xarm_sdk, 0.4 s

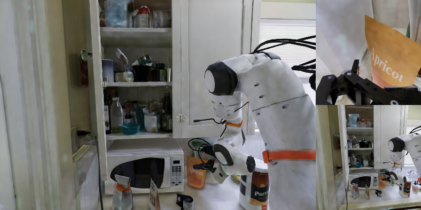R 549 -249 145, 89 -5 -45, -14 -98 -16, 84. Camera -79 425 611, 85 -52 -10, -52 -85 -1
arm.set_servo_cartesian([549.2, -249.3, 144.5, -160.9, -61.4, -25.1])
arm.set_gripper_position(850)

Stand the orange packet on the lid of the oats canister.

arm.set_servo_cartesian([556.5, -251.6, 142.8, -159.9, -62.5, -25.6])
arm.set_gripper_position(848)
